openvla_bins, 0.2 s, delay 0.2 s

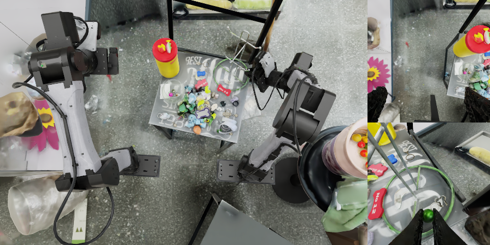R 248 -191 987, -68 -34 65, 62 -74 27, 14. L -237 -175 723, 4 -27 96, 100 2 -3, 94. Camera 982, -3 -21 -98

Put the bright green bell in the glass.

118 144 121 119 138 128 26 128 128 128 128 128 128 255
